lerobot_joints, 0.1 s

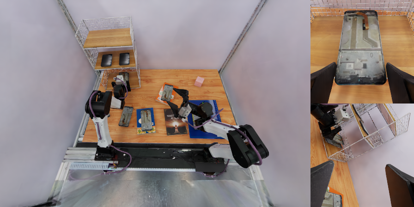R joints 24 76 22 71 -46 -46, 290 -72 265, 33 92 21, 42 -34 84, 84. L joints -5 122 52 62 -12 0, 534 298 72, 98 13 -14, 13 -99 -2, 76. Camera -114 11 864, 51 2 -86, 2 -100 -1
{"right_j1.pos": 23.5, "right_j2.pos": 76.3, "right_j3.pos": 22.3, "right_j4.pos": 70.5, "right_j5.pos": -45.7, "right_j6.pos": -46.2, "right_grip.pos": 100, "left_j1.pos": -4.6, "left_j2.pos": 122.2, "left_j3.pos": 51.9, "left_j4.pos": 61.9, "left_j5.pos": -11.9, "left_j6.pos": -0.2, "left_grip.pos": 90}

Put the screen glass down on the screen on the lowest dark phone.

{"right_j1.pos": 23.5, "right_j2.pos": 76.3, "right_j3.pos": 22.3, "right_j4.pos": 70.5, "right_j5.pos": -45.7, "right_j6.pos": -46.2, "right_grip.pos": 100, "left_j1.pos": -4.1, "left_j2.pos": 124.9, "left_j3.pos": 55.7, "left_j4.pos": 61.0, "left_j5.pos": -10.3, "left_j6.pos": -0.9, "left_grip.pos": 72}
